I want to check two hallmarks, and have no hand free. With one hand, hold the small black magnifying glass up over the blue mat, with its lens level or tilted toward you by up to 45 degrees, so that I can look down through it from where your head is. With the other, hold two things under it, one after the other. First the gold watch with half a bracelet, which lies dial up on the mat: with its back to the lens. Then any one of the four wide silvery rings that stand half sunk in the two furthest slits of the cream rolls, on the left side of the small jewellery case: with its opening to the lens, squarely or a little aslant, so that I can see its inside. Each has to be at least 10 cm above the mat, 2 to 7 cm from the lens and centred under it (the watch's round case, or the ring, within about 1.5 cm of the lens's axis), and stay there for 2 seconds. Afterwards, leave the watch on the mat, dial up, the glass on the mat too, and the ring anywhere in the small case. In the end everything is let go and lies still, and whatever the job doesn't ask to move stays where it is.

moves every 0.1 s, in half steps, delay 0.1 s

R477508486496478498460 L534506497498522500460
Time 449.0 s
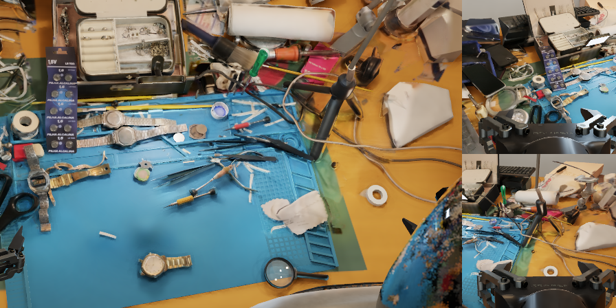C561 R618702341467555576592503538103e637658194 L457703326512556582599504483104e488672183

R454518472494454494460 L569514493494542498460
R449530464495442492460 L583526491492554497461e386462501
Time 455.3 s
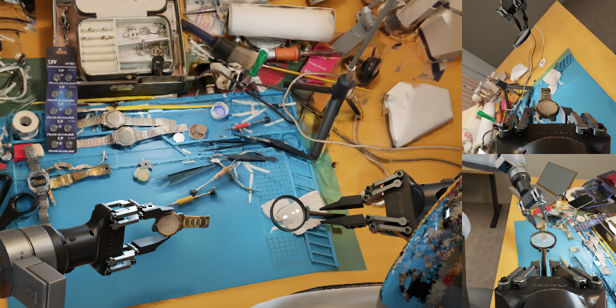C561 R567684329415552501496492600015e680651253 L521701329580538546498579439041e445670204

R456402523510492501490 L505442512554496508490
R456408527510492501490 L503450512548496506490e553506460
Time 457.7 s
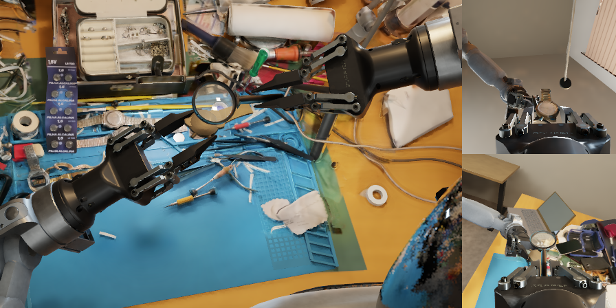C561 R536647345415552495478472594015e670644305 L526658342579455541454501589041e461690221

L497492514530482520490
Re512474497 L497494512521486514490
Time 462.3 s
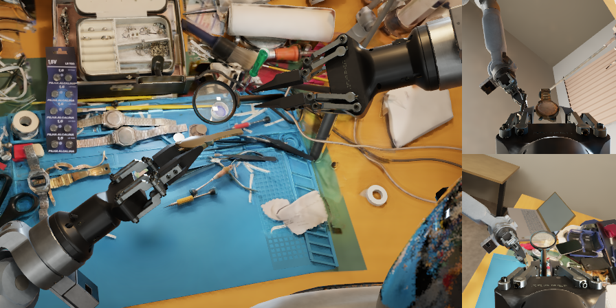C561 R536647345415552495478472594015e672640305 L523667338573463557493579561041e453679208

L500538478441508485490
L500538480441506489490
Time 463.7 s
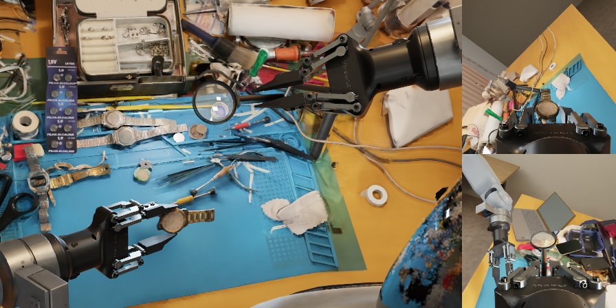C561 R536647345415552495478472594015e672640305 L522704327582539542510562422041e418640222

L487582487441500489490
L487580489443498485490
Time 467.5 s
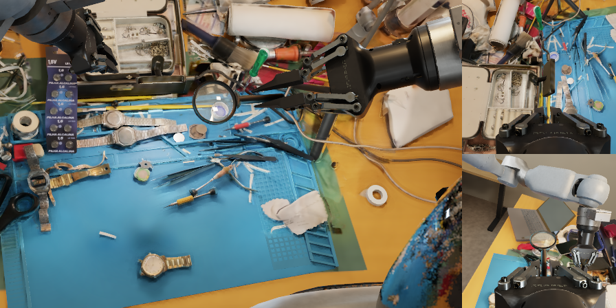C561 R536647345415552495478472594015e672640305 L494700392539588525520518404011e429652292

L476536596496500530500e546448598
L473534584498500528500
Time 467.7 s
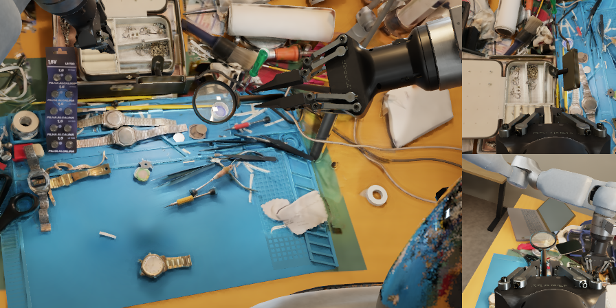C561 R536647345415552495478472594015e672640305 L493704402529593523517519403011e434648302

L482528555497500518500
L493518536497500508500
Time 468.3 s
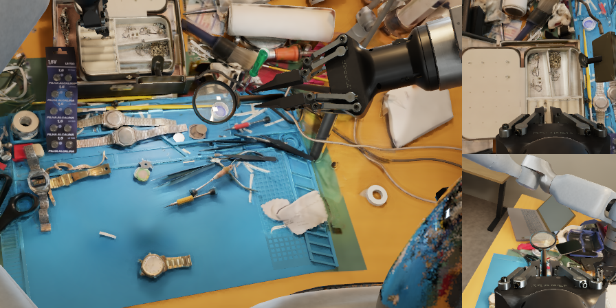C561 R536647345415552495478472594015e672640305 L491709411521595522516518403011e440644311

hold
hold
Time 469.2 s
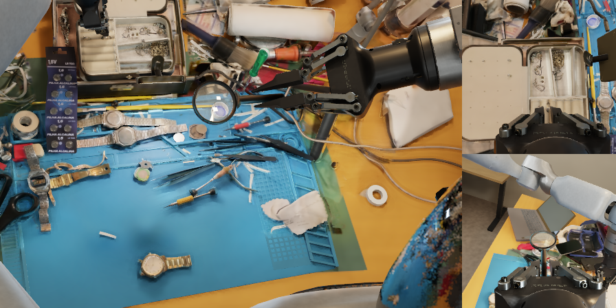C561 R536647345415552495478472594015e672640305 L490712412521595523516519403011e441644311

L504520500e496488502
L498510502
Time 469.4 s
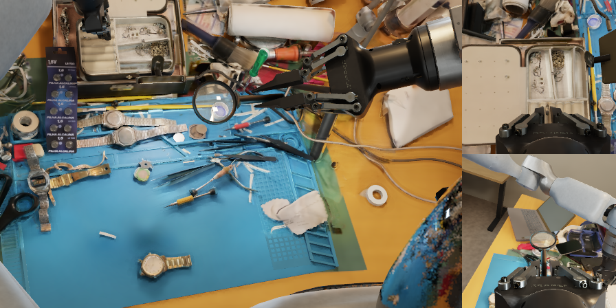C561 R536647345415552495478472594015e672640305 L491714412522595522516519403011e440644311

L498506502
L500504500
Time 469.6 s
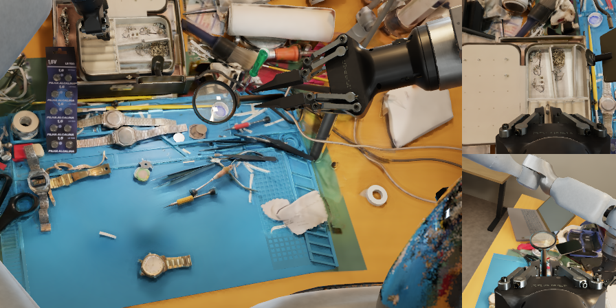C561 R536647345415552495478472594015e672640305 L491714413522595522516519403011e440643311

hold
L502502500500502500489
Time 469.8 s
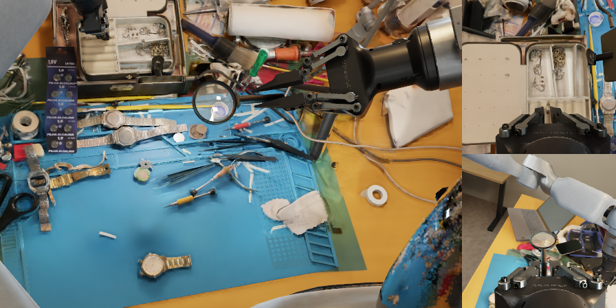C561 R536647345415552495478472594015e672640305 L491714413522595522516519403011e440643311

L502502500500502500489
L500502500500500500495
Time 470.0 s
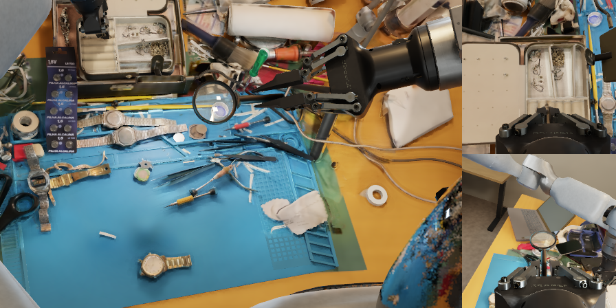C561 R536647345415552495478472594015e672640305 L491715412522595522516519403005e440643311

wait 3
L500496500
L500492498
L500486496
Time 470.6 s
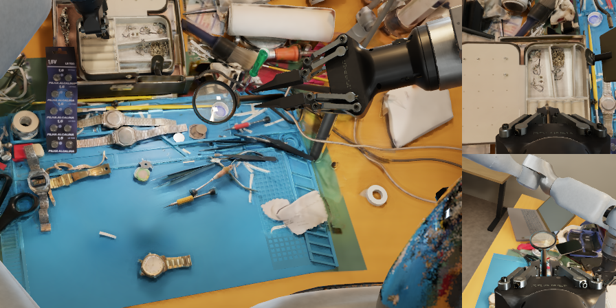C561 R536647345415552495478472594015e672640305 L491715412522595522516519403005e440643311

L500480496e488476499
L500474496e488472499
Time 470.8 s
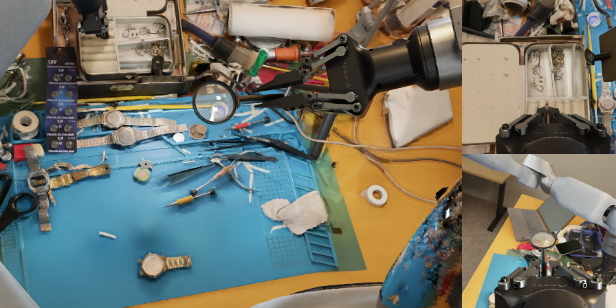C561 R536647345415552495478472594015e672640305 L491713412522595522516519403005e439642311

L500472496
L500472496
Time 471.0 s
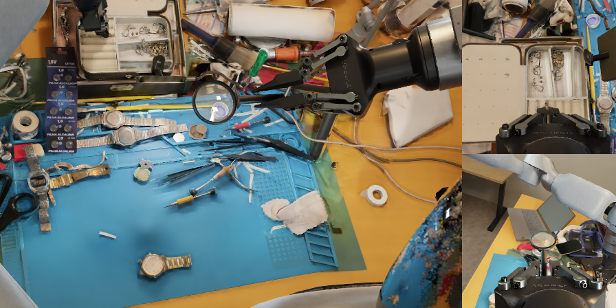C561 R536647345415552495478472594015e672640305 L490711412522595522516519403005e439640311

L502472494
L502482494
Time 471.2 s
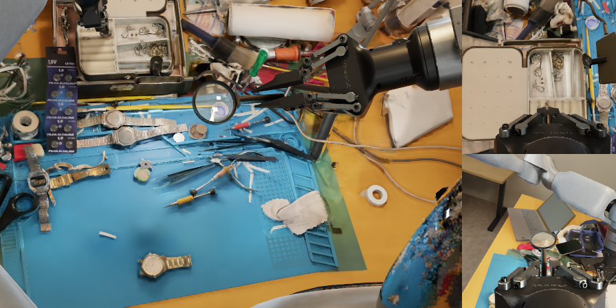C561 R536647345415552495478472594015e672640305 L490709411522595522516519403005e438639311

L502492496e494488500
L502496498e496490500
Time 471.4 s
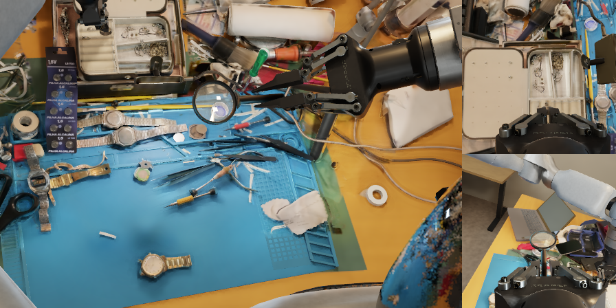C561 R536647345415552495478472594015e672640305 L491708411522595522516519403005e438638311

hold
hold
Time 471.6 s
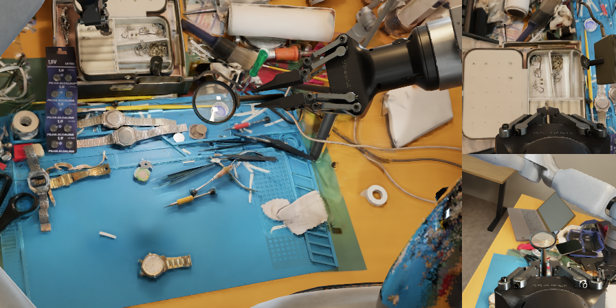C561 R536647345415552495478472594015e672640305 L491708411522595522516519403005e437637311

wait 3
L506470480510510495496
L511442461519520489496
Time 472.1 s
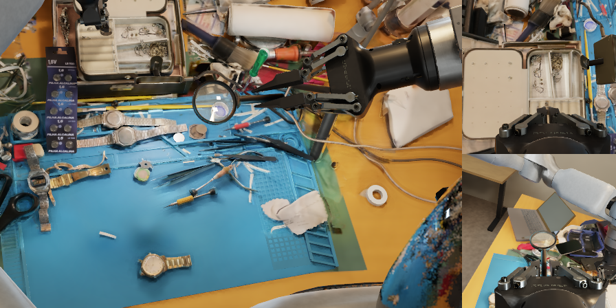C561 R536647345415552495478472594015e672640305 L491706410524594524514521403005e435637308

L519420437531530482496
L534414424540540479496
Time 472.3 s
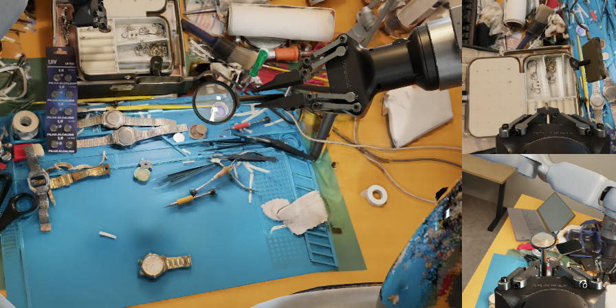C561 R536647345415552495478472594015e672640305 L492697405532589531506531405005e428637299

L537416413546540480496
L545416411548540480496
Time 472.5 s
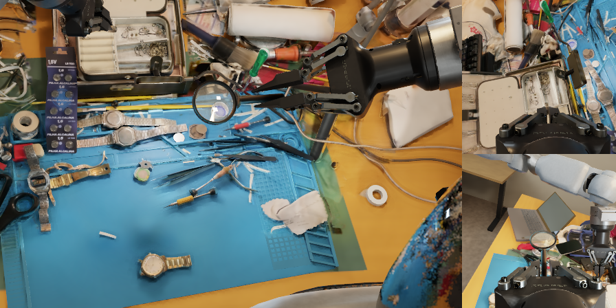C561 R536647345415552495478472594015e672640305 L494688397543580541496547412005e420636286

L548424407550538480496
L547428411552536482496
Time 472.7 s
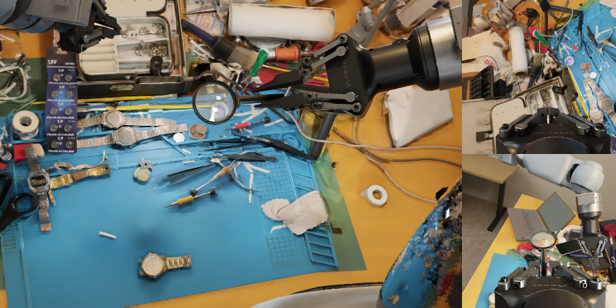C561 R536647345415552495478472594015e672640305 L499679389555568548489564424005e414634272

L547442409549532484496
L549448414549528486496
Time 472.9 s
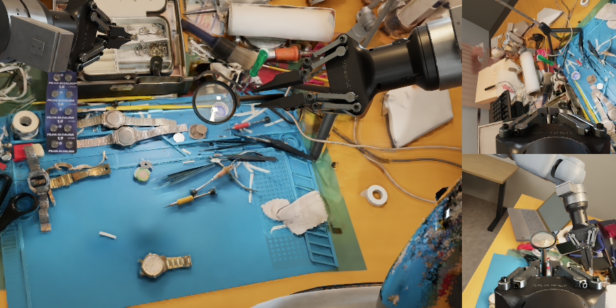C561 R536647345415552495478472594015e672640305 L503672380565554553485578439005e411630260

L545460419545524488496
L544468425543520489496
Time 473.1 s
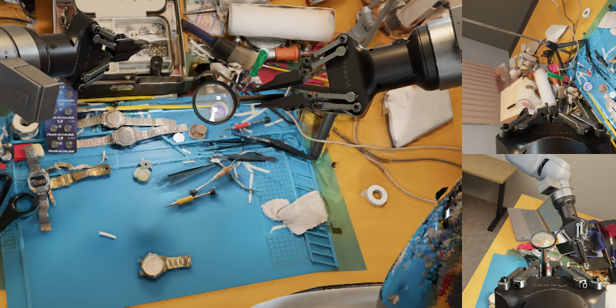C561 R536647345415552495478472594015e672640305 L507666373572541556484588456005e410625251

L542476429541516491496
L544478429541516491496
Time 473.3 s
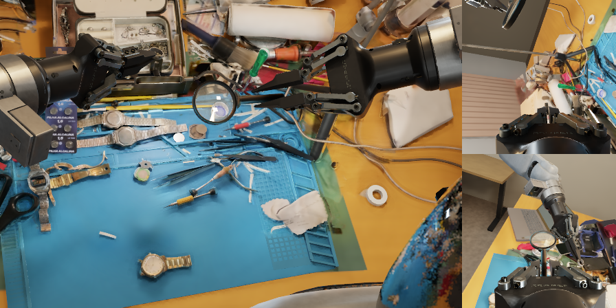C561 R536647345415552495478472594015e672640305 L511662366576529558484595473005e410621246

L544480431541514491496
L541484433541512489496
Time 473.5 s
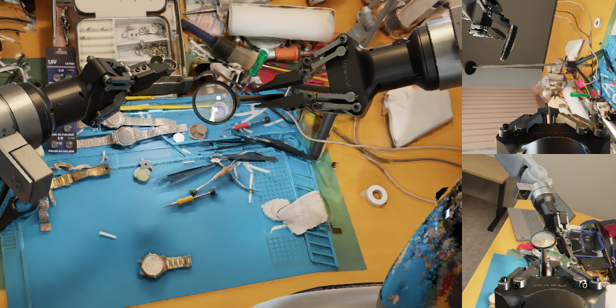C561 R536647345415552495478472594015e672640305 L515659360580517558486598490005e410618243

L544486429545510490496
L546490427549508490496
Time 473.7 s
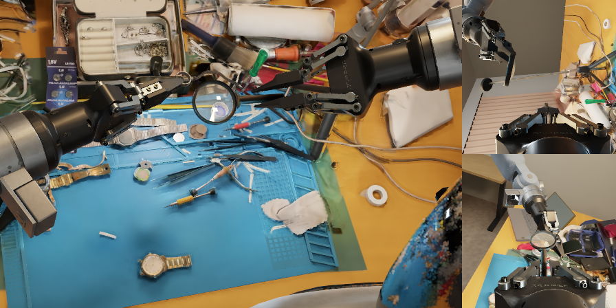C561 R536647345415552495478472594015e672640305 L519657353582504557489599508005e410617242

L537494443535504493496
L527500462521502494496
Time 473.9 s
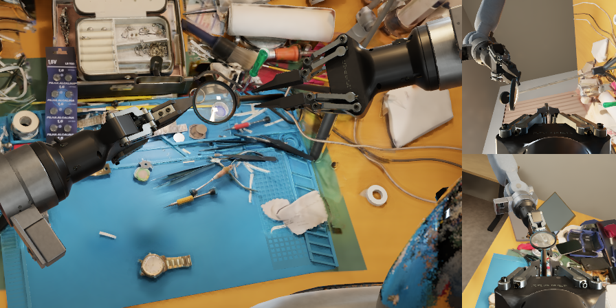C561 R536647345415552495478472594015e672640305 L523657346583494555492597523005e410618243

L514500481510502497496
L505504492
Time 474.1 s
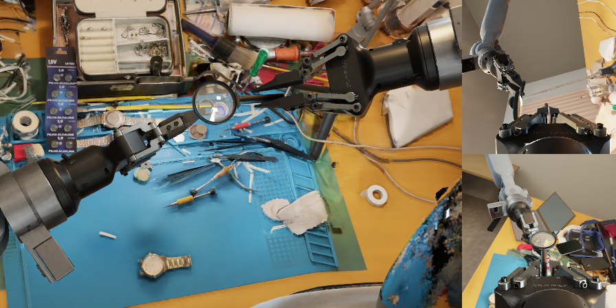C561 R536647345415552495478472594015e672640305 L525656344583490554494596527005e410619244

hold
hold
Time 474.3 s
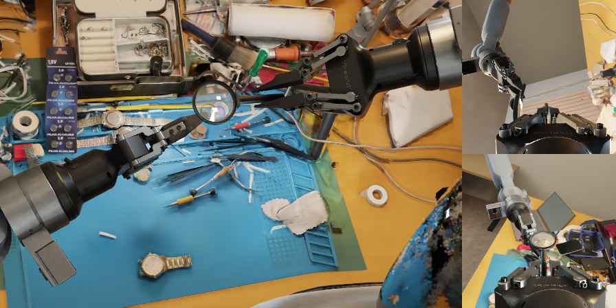C561 R536647345415552495478472594015e672640305 L525656344584490554494596527005e410620244

hold
hold
hold
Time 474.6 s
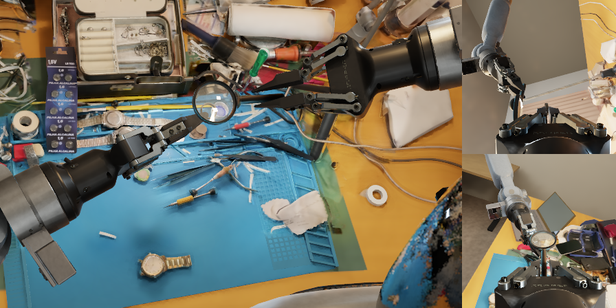C561 R536647345415552495478472594015e672640305 L525656344584490554494596527005e410620244

hold
hold
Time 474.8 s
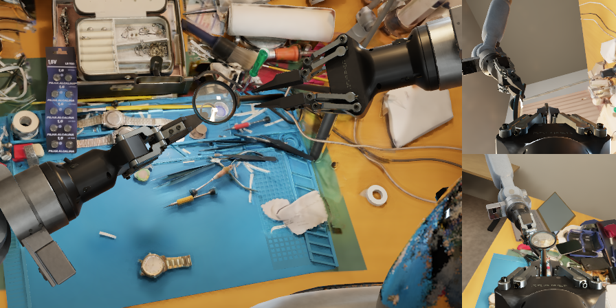C561 R536647345415552495478472594015e672640305 L525656344583490554494596527005e410620244

hold
hold
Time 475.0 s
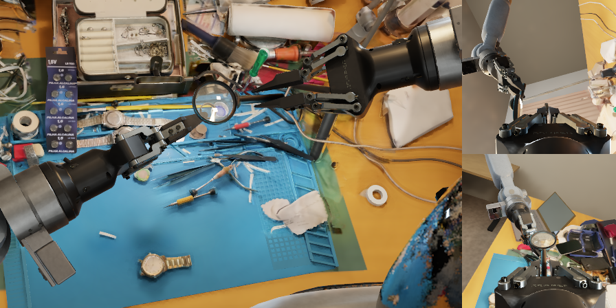C561 R536647345415552495478472594015e672640305 L525656344583490554494596527005e410620244

hold
hold
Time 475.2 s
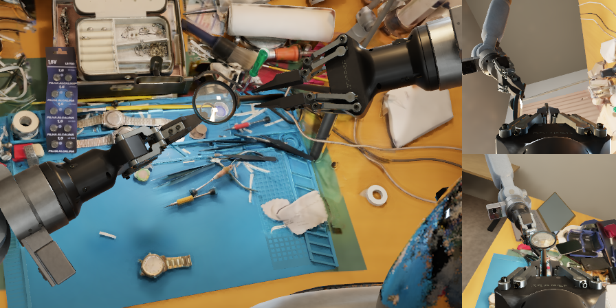C561 R536647345415552495478472594015e672640305 L525656344583490554494596527005e410620244

hold
hold
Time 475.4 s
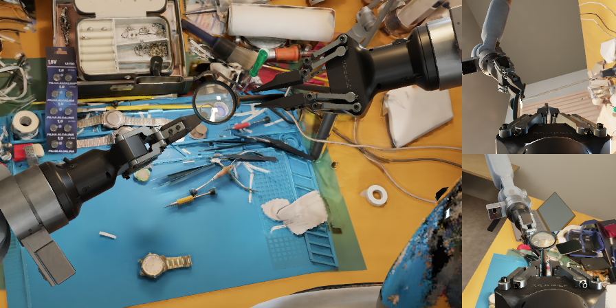C561 R536647345415552495478472594015e672640305 L525656344583490554494596527005e410620244

hold
hold
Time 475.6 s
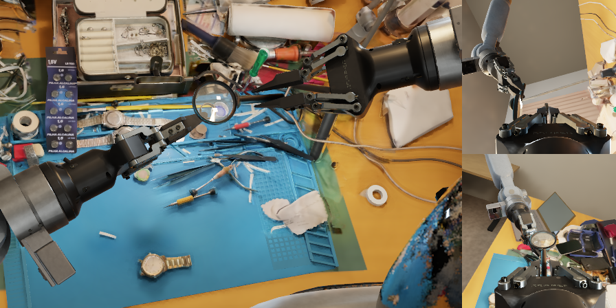C561 R536647345415552495478472594015e672640305 L525656344583490554494596527005e410620244

hold
hold
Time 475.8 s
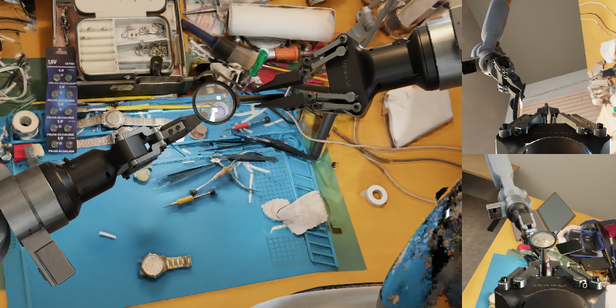C561 R536647345415552495478472594015e672640305 L525656344583490554494596527005e410620244

hold
hold
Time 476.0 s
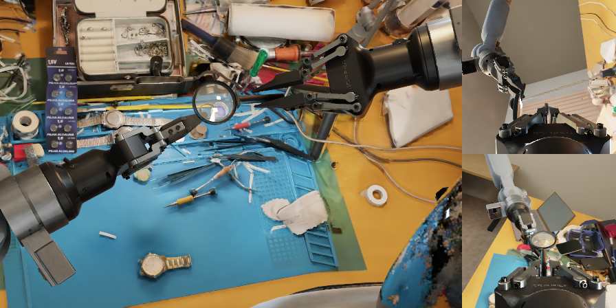C561 R536647345415552495478472594015e672640305 L525656344583490554494596527005e410620244

hold
hold
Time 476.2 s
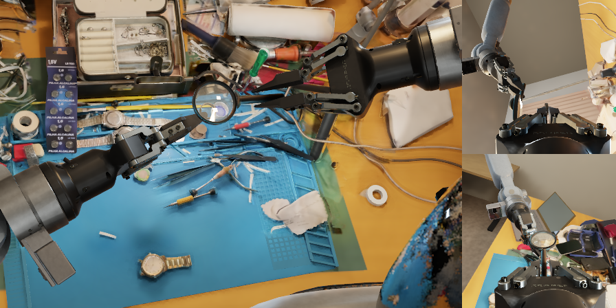C561 R536647345415552495478472594015e672640305 L525656344583490554494596527005e410620244

hold
hold
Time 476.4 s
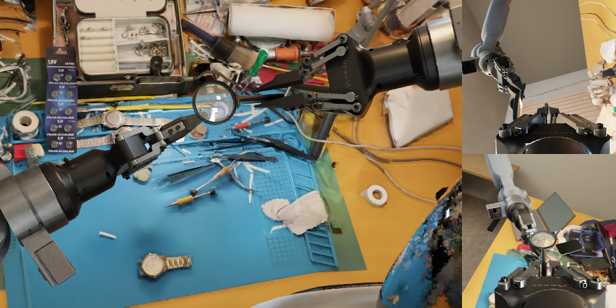C561 R536647345415552495478472594015e672640305 L525656344583490554494596527005e410620244

hold
hold
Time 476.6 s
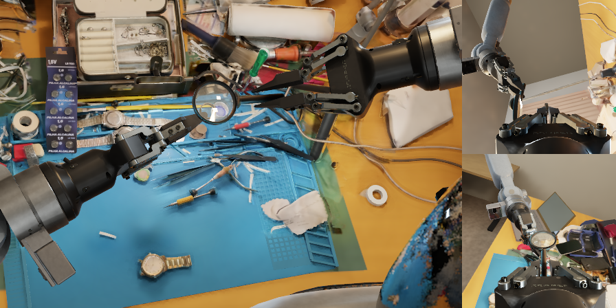C561 R536647345415552495478472594015e672640305 L525656344583490554494596527005e410620244

R514500497 L488504527478498500496
R528498496 L473508556454498500496
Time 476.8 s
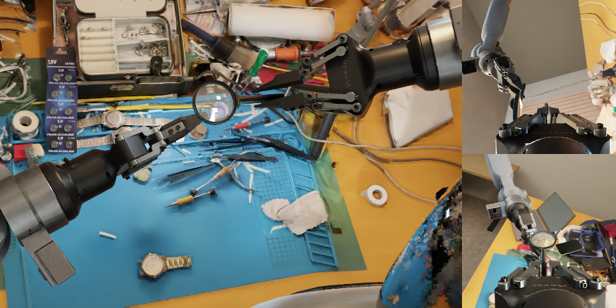C561 R537647345415552495478472594015e673639304 L524658346583495555494598518005e410619243

R537506493498502500490 L469498568452496502496
R537516489498504500490 L467502568454494504496
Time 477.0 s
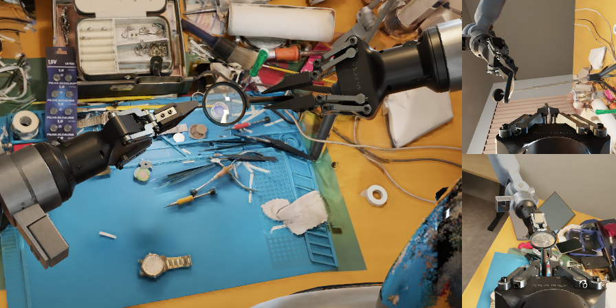C561 R541647344415552496479473594015e676638300 L520659353582506557494600498005e410618243

R531546484494510500490 L471506564456492504496
R526568482492516499490 L473508564457490505496
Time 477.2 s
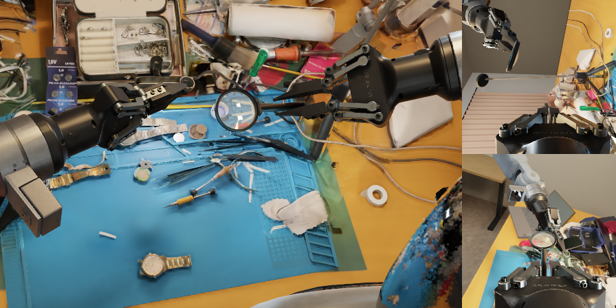C561 R544651344414552498482474595015e679636294 L517661360580518557492598480005e410619244

R518596475490522497490 L475514562457490505496
R514614471488524497490 L473518566457488507496
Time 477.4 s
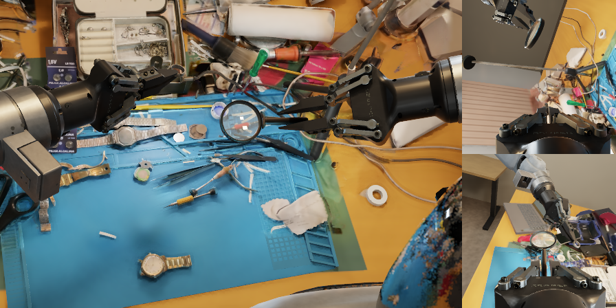C561 R546659343415552505491476597015e682634287 L515664365578529556492592463005e410622248

R509622463486524499490 L472528570455484508496
R511624467486526499490 L472532572451480510496
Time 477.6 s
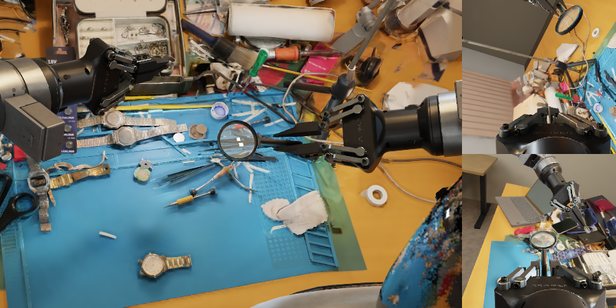C561 R547672340416552511500480598015e684631281 L512668372574542554492584446005e410627254

R509622465486526499490 L472546576449478512496e522570596
R509622467486526501490 L471554582449476514496e535572613
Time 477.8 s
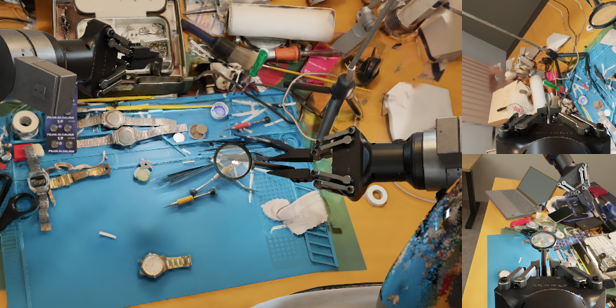C561 R549684338417553517510484598015e686630277 L509673379567556549492571430005e412633263

R507622464486526503490 L473570582447472512496
R509624467486528503490 L473574584449470514496
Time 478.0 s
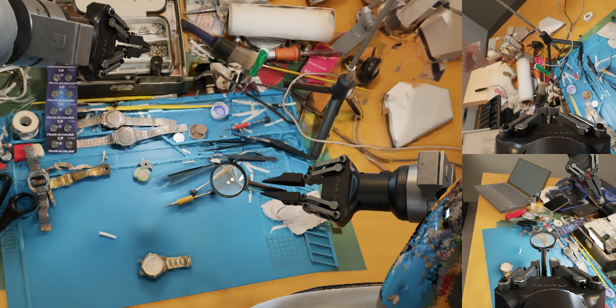C561 R550696335419553523520488597015e686631275 L506681387559568543497556417005e417639276

R507624468486528505490 L476588578453470516496
R508624471488528505490e488566473 L478592574455472514496
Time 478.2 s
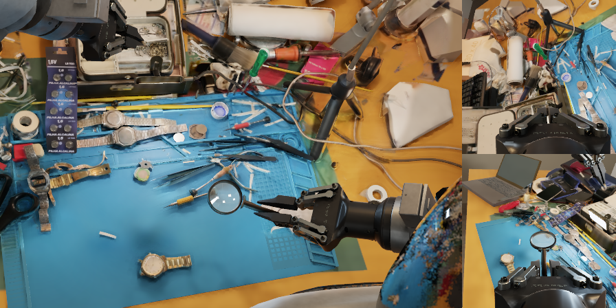C561 R550708333420553530530492595015e685635273 L504690394551578536503540408005e422642288

R508618475488524503490e484572469 L481590561465476513496
R506608476490522505490 L482582555473480512496
